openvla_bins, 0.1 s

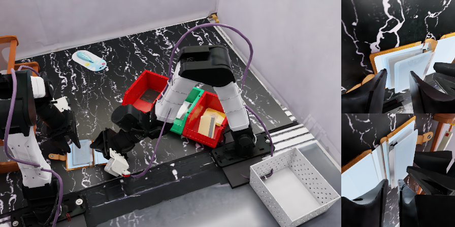R -238 111 1162, -81 51 30, -55 -47 -69, 15. L -315 102 1177, 33 59 73, 92 -38 -10, 31. Camera 964, 0 -68 -74

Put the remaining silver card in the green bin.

127 129 129 128 128 128 43 128 128 128 128 128 128 91
